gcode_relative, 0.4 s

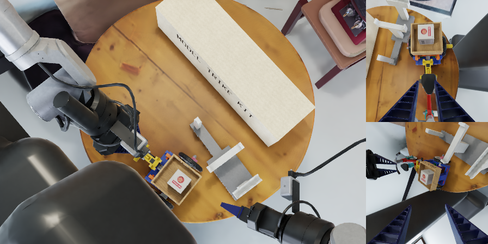R 233 -125 242, -26 71 -65, 28 -59 -75, 64. L 165 132 203, 10 -53 -84, -99 -15 -3, 30. Camera 166 -33 1312, 11 12 -99, 74 -67 0

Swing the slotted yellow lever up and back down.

T1 G91 G1 X-8.7 Y28.8 Z-13.5 A-0.3 B-6.9 C7.2 S65.2
T2 G91 G1 X-10.3 Y54.2 Z-0.7 A-6.3 B-1.3 C0.2 S29.7
